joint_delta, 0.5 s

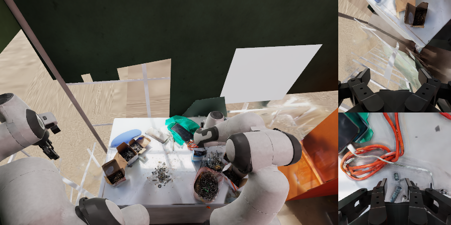R joints -5 16 6 -139 -4 155 -41, 493 -223 55, 0 0 -100, 1 -100 0, 31. L joints 21 -25 21 -128 9 104 43, 300 549 388, 0 0 -100, -77 -64 0, 85. Camera -90 60 1120, 63 -3 -77, -3 -100 2

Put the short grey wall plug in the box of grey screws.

R503506497505498498504499
